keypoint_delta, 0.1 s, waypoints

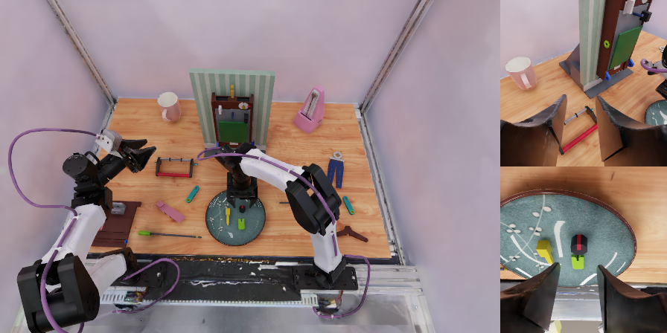R -8 855 350, 0 100 0, 100 0 2, 46. L -295 663 458, 61 -3 79, 79 0 -61, 36. Camera 917, 2 86 50, 100 -2 0

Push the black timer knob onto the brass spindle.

R501527499495500504504500504 L501501499495498503502500497
